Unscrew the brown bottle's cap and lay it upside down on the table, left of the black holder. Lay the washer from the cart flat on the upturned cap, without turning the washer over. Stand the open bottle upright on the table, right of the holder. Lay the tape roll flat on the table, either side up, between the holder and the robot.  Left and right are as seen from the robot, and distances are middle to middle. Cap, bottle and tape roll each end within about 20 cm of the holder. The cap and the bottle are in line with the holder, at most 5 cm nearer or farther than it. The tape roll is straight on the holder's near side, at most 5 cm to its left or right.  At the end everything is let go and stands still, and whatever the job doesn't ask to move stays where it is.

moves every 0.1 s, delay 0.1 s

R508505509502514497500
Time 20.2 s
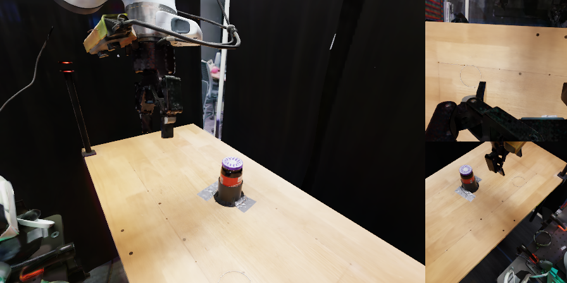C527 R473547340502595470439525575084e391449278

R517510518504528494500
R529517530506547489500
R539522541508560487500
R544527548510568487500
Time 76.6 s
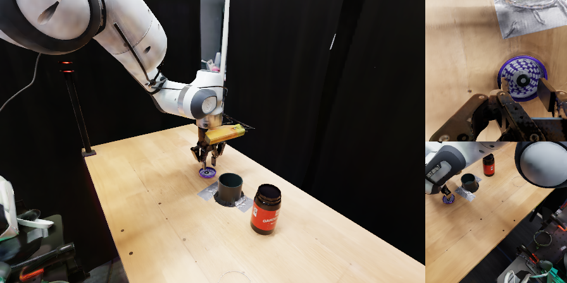C527 R499612416503600500415502447036e437491329

R442455420495500509500
R434461408495499511500
R429468403495499512500
R427473401496499512500
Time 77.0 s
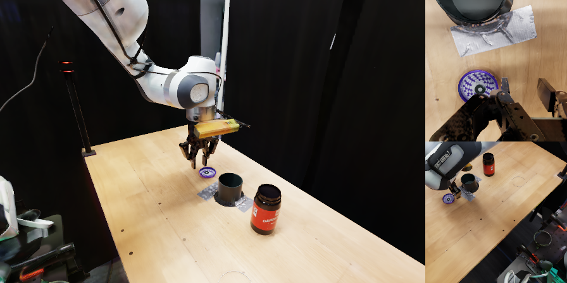C527 R489603398498600495414495449035e431476320

R427478402496498512500
R428481404496498512500
R429483406497498511500
R430484407497498511500
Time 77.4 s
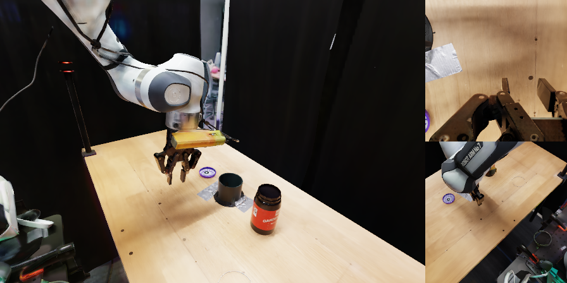C527 R473601372487599488415483450035e423463307

R431485408497499511500
R431485409497499511500
R433487411497499511500
R434488412497499510500
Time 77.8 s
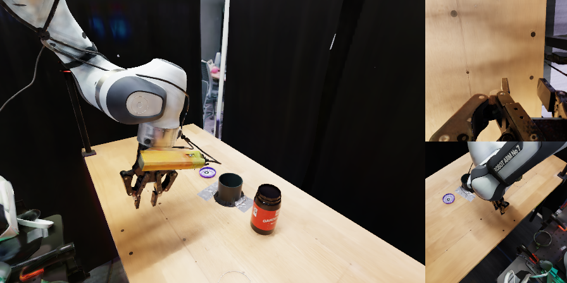C527 R457601347478596483417472451035e414455295

R440495421499499508500
R444501430500499506500
R455503448501499504500
R466504464503499502500
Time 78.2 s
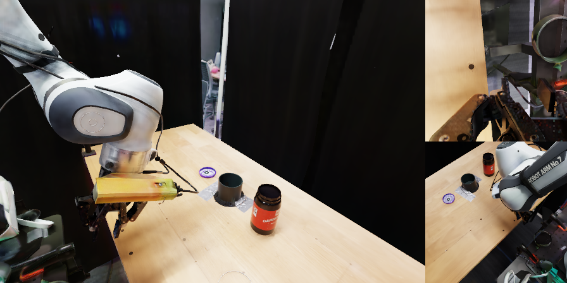C527 R443602325471593477420464453035e406451286

R479501479504499501500
R487497489504499501500
R492495495504500501500
R494494498504500501500
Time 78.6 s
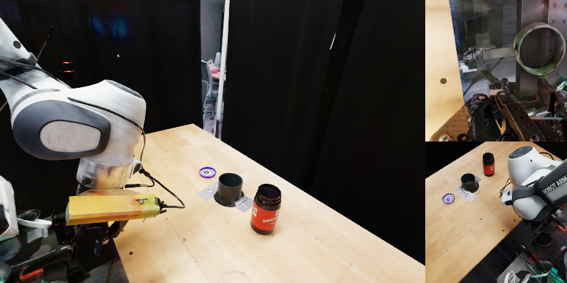C527 R437604318471593477420463452035e403450283

R495494498504500501500
R495494498504500501500
R495494497
R496496498
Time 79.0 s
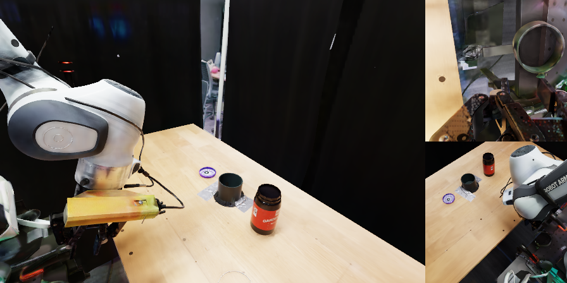C527 R436604318470593479420463452035e402450282

R497497498
hold
hold
hold
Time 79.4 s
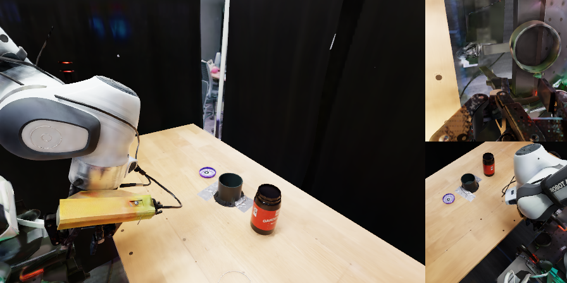C527 R436602317470594481420465451035e399449280

R501502501
R501502501
R501502501
R500502501
R500502502
R500501502
R501501502
R502501502
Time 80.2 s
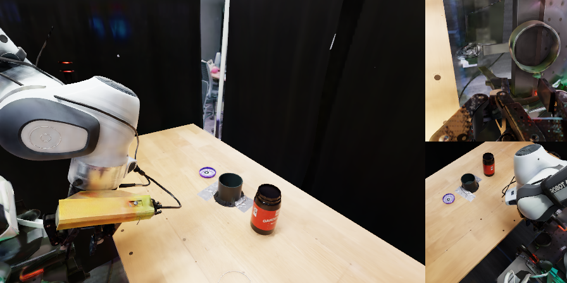C527 R435603317470593481421464451035e399449280

R502500502
hold
hold
hold
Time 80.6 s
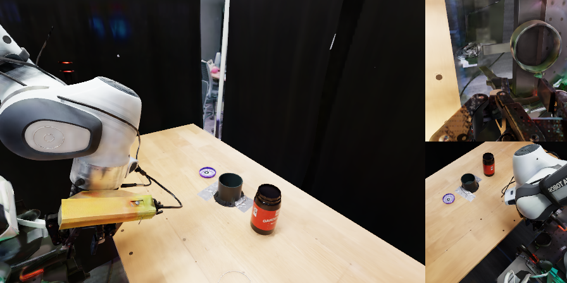C527 R436603317470593480421464451035e400450281

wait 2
R499509492500500499500
R499518486
R498531477501500497500
R497540470502499496500
R495542469502498497500
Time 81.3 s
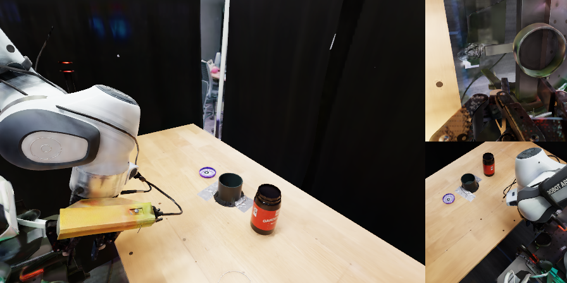C527 R436607315471594482419466452035e403450283

R494540472501498497500
R494535479
R494531485
R495525489
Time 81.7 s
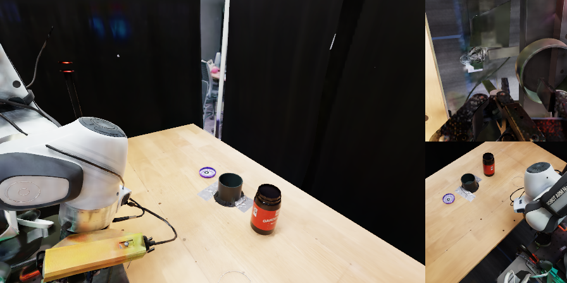C527 R434618309473595483418468452035e411453289

R497519491
R498511493
R500505495
R502501497501498499464
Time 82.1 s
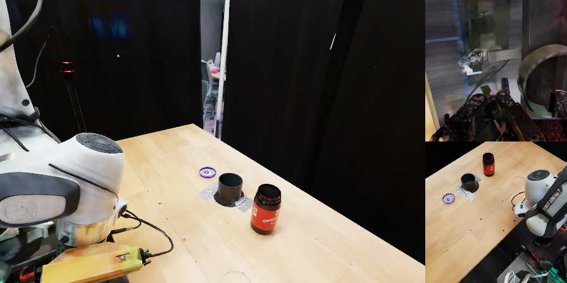C527 R432624307473595483418468452035e417455293

R503499498501498499464
R503499498501498499467
R503499497501498499476
R502499497501498500485
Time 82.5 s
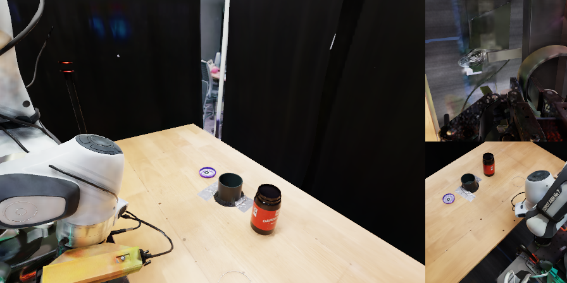C527 R433624307473595483419468451010e418456294

R501499497500498500494
R500499498
R500499498
hold
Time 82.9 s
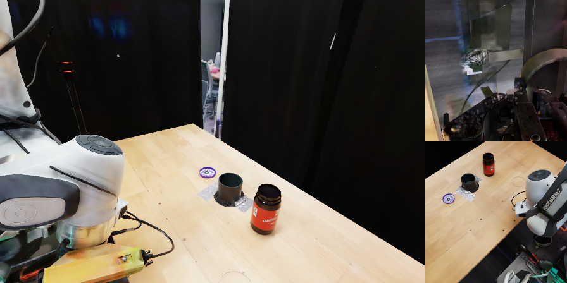C527 R433624307474595483419469450004e418456294

hold
hold
hold
R498499500
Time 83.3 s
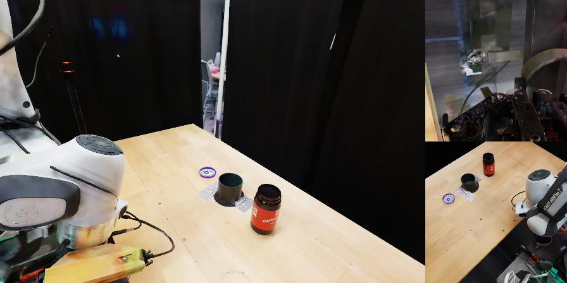C527 R433624306474595483420469449004e418456293

R498499500
hold
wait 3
R502490502
R504481503
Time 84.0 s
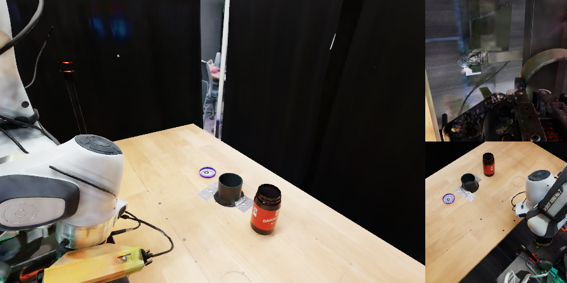C527 R433624306474595482420469449003e417455293

R513467509501501499496
R521456514502501497496
R537454529503501494496
R548456540505501492496
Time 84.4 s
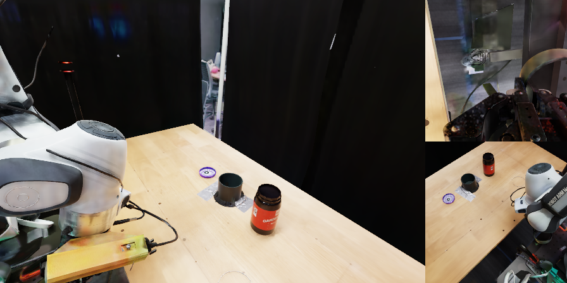C527 R437617309476596484419471449003e411452288

R557468554506500490496
R562481564506500490496
R563493571506500490496
R564503576506500490496
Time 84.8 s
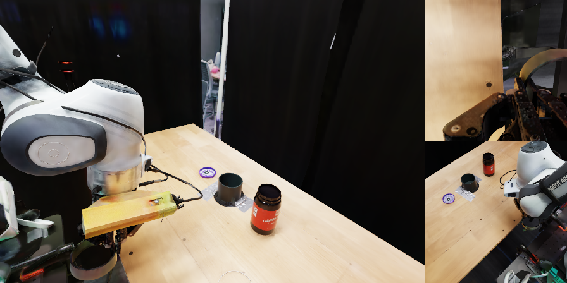C527 R453605324488599491416485448003e405451284

R566510580507500489496
R567516581507500489496
R567520581507500489496
R568522580507500489496
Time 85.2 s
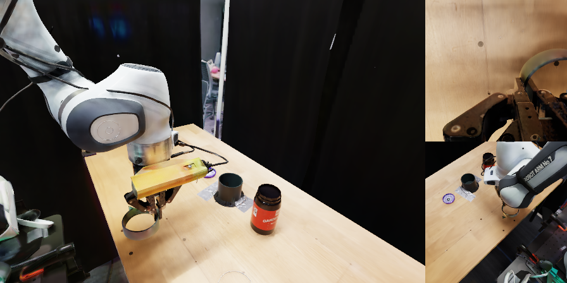C527 R471602345501600500415501447003e413454291

R562529571506500492496
R558535562504501494496
R547542545502501496496
R538546533
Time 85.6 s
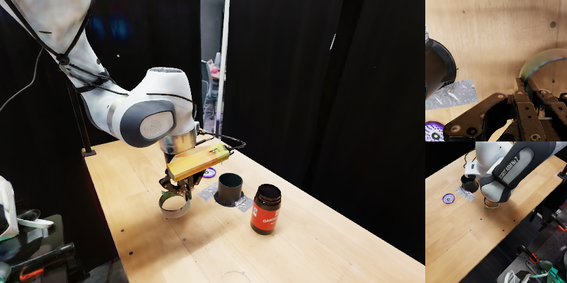C527 R487605363510599506416512447003e423461302

R525546522
R516542514
R510534510
R506527508
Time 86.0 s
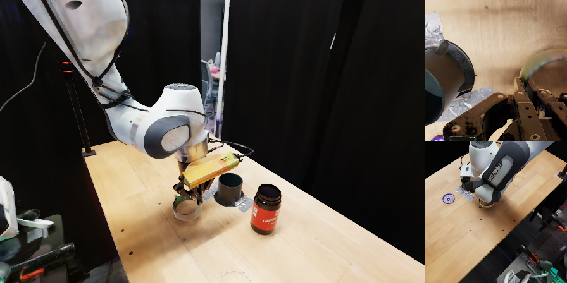C527 R493615368512599506416513448003e430468309

R505520507
R504515507e512512506
R504513506
R504512505
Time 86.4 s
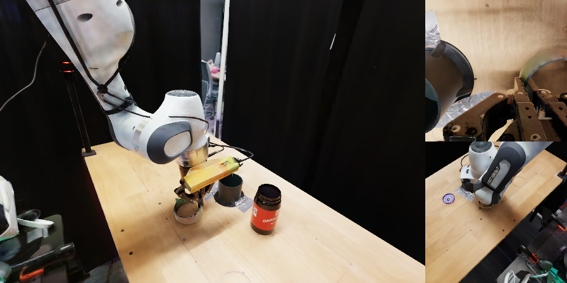C527 R494617369512599505416513448003e432470311

R504513505
R503513505
R503512505
R502510505
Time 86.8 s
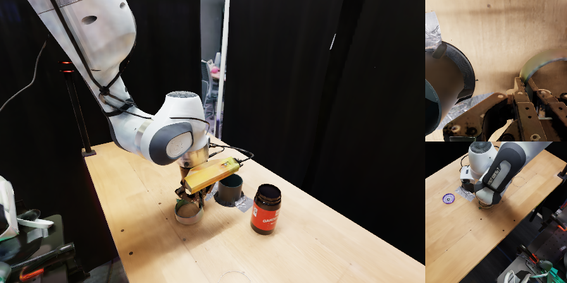C527 R494618369512599505416513448004e433470311

R501508504
R501507504
R501507504
R500503501501500500526
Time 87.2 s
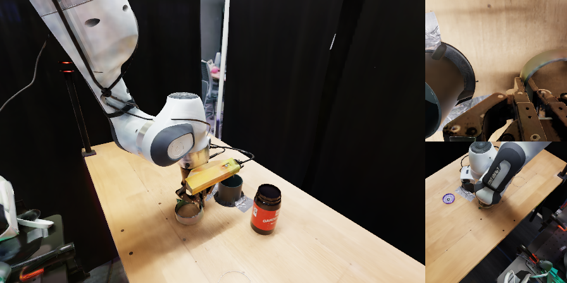C527 R495619369512599506416513448004e433471311

R499499498501500500526
R499498498501500500524
R498497498501500500516
R496488497501499500507
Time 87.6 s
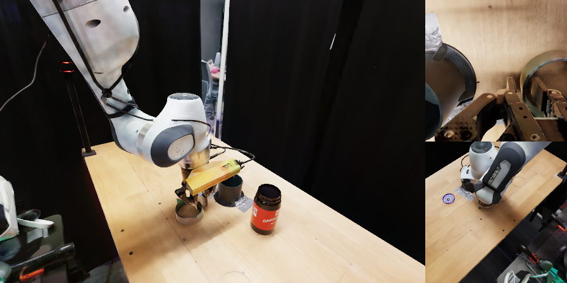C527 R495619369512599506415514448026e434471311

R495479497
R491462494500499500540
R487448491500499501540
R479436484499499501540
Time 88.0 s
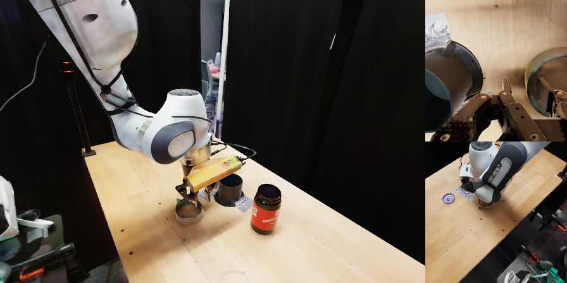C527 R496615370513599508416516449036e432469309

R472428479498499502540
R471436478498499502534
R471448478498499503526
R475468482499499503518
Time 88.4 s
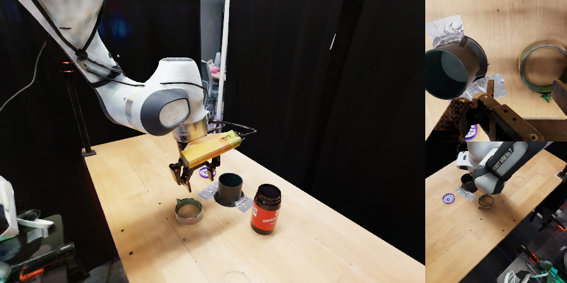C527 R494598369515599508416517449070e424460301

R479484485499499504509
R483494488499499504500
R486498490499499504500
R487498491499499503500
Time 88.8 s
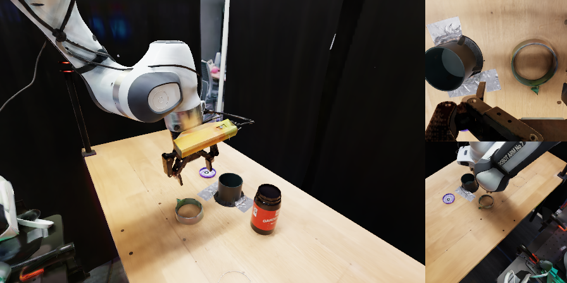C527 R491592367515599507416516449084e418457297

R488497492499499503500
R490496494
R493496495
R496496497
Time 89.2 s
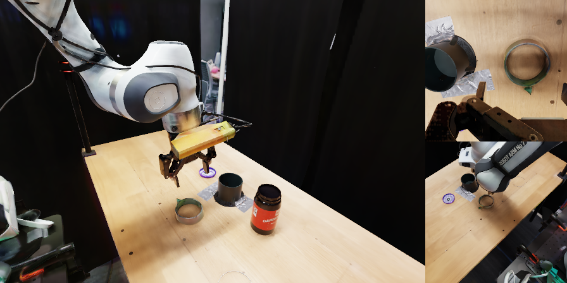C527 R489592365512599507416514448084e417456296

R498498499
hold
hold
R501502501
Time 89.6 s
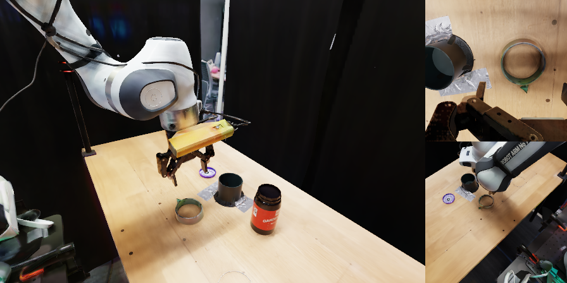C527 R488591364512599507416514448084e416455295

R501502501
R501502501
R501502501
R501502501
R501502501
R501502501
R501502501
R502502501
R502501501
R502500502
R502500502
R502499502
R502499502
R502499502
R502500502
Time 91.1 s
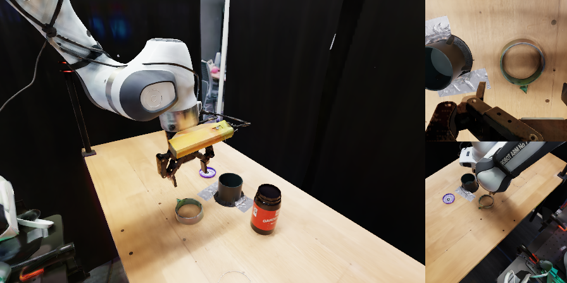C527 R488591364512599506416513448084e416456295

hold
hold
hold
hold
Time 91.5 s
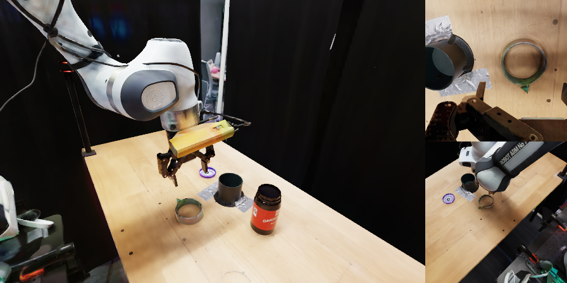C527 R488591365512599507416514448084e417456295

hold
hold
hold
hold
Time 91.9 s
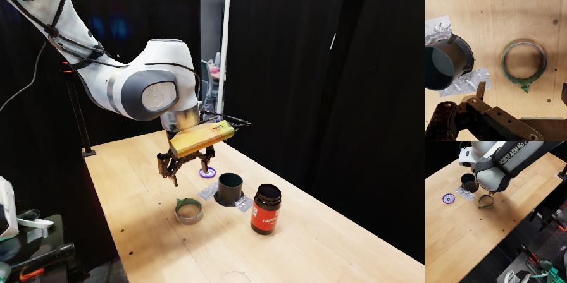C527 R488592365512599506416513448084e417456295

done
